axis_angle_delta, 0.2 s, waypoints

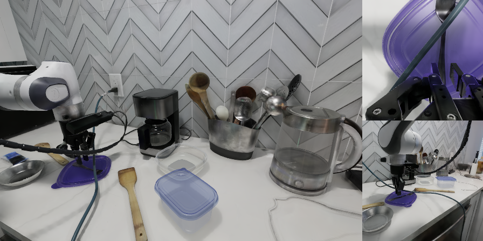R 516 194 39, 0 0 -100, -100 -9 0, 22. Camera 242 -422 400, 78 51 -36, 53 -84 -3

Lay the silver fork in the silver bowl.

position: 0.0 0.0 -1.2; rotation: -0.98 -0.14 -0.12 0.1; gripper: 2.2
